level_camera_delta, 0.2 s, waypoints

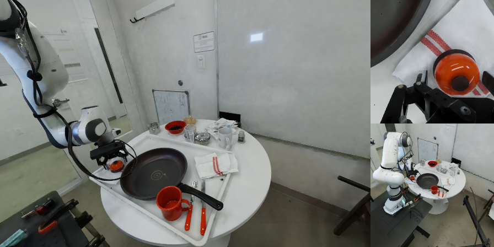R -439 486 572, 0 100 1, -91 0 -42, 89. Camera 517, -6 44 90, 99 14 0

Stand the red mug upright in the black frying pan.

R499474498499500500499
